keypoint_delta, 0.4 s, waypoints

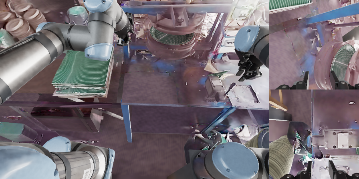R 497 531 457, -1 100 0, 4 0 100, 32. L -29 399 605, 24 77 60, 30 -64 71, 40. Camera 783, -1 81 59, 100 2 0

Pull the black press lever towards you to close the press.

R501510500500500504500500495 L501500500498503497500497504
